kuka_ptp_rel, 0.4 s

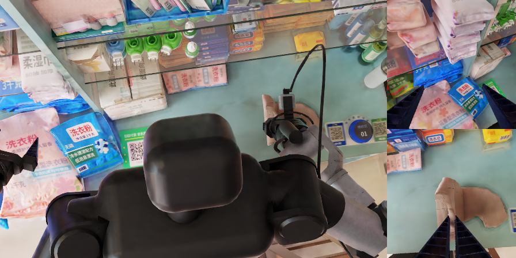R joints 25 -49 15 -128 -16 52 -50, 229 -315 170, 50 2 -87, -7 -100 -6, 10. L joints 51 43 43 -125 110 48 145, 253 406 396, 76 -33 -56, -39 -92 2, 103. Camera -5 -16 1628, 16 -3 -99, -15 -99 0

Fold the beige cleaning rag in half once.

R: PTP_REL {A1 3.41, A2 -11.17, A3 -4.82, A4 8.97, A5 -17.18, A6 -16.09, A7 -3.43}
R: GRIP(0.0)
